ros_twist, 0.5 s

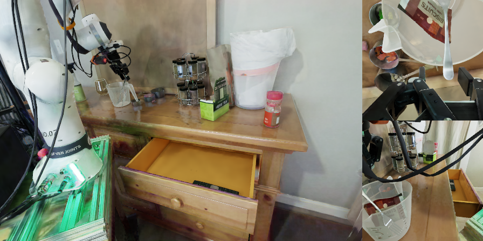R 226 529 144, 30 15 -94, -52 85 -3, 48. Camera 214 -590 360, 25 86 -45, 94 -33 -10

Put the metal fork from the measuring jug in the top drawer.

twist: {linear: {x: -0.001, y: 0.000, z: 0.000}, angular: {x: 0.00, y: 0.00, z: -0.01}}
gripper: {position: 0.000}
